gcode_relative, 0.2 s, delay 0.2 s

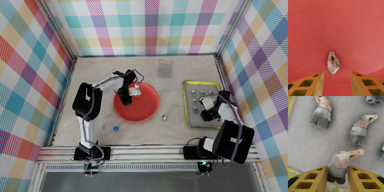R 209 -364 48, 23 6 -97, 37 -93 3, 23. L 320 131 50, -1 2 -100, -91 -41 0, 32. Camera -168 -3 946, 50 2 -86, -1 -100 -2

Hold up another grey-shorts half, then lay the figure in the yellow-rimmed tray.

T1 G91 G1 X-1.2 Y1.0 Z-2.1 A0.1 B-0.1 C-0.1 S0.0
T2 G91 G1 X0.0 Y0.7 Z-0.3 A0.2 B0.1 C0.2 S32.4
